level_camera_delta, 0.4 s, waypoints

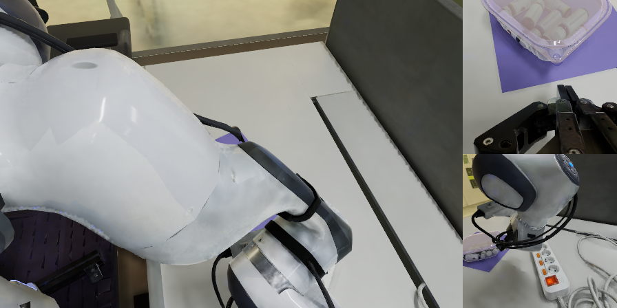R 55 698 293, -20 71 68, 96 0 29, 0. Camera 779, 0 78 62, 100 0 0

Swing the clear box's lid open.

R492535515500500500500
